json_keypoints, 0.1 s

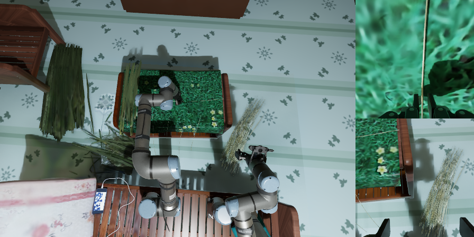R 373 -310 439, 50 -2 -86, -3 -100 0, 88. L 741 80 206, 2 -34 -94, 100 6 0, 15. Camera 232 66 1497, 27 2 -96, 8 -100 0
{"right": {"points": [313.2, -307.5, 542.4, 375.3, -256.3, 438.4, 371.6, -363.8, 438.8]}, "left": {"points": [739.3, 121.0, 319.3, 759.0, 81.1, 206.4, 723.8, 79.0, 206.5]}}

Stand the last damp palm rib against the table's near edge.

{"left": {"points": [739.4, 120.9, 307.1, 757.3, 81.0, 194.2, 725.5, 79.1, 194.3]}}
